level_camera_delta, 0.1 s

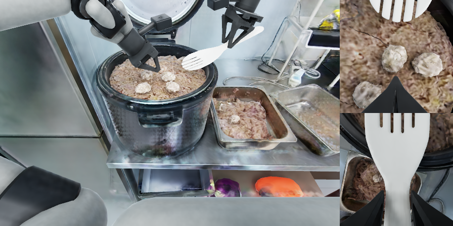R 179 214 517, -25 97 -6, -29 -2 96, 33. L -38 262 440, 53 82 23, 41 0 -91, 0. Base. Camera 571, 0 71 70, 100 0 0

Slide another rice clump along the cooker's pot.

R492502499499498498489 B500500500
